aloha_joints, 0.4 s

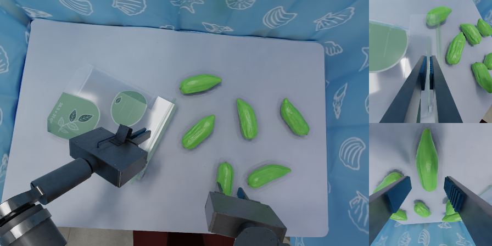R joints 4 101 140 94 -103 56 -52, 275 -125 88, 23 -6 -97, 29 96 1, 54. L joints -109 -87 137 -115 -18 86 -33, 440 99 104, 37 -51 -78, -47 -83 32, 5. Camera 402 12 637, 12 -4 -99, -5 -100 4
[-1.910, -1.527, 2.397, -2.011, -0.307, 1.507, -0.568, 0.07, 0.067, 1.755, 2.437, 1.635, -1.801, 0.978, -0.909, 0.73]

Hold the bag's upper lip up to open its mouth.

[-1.910, -1.527, 2.397, -2.011, -0.307, 1.507, -0.568, 0.00, 0.044, 1.769, 2.454, 1.562, -1.781, 0.997, -0.752, 0.73]
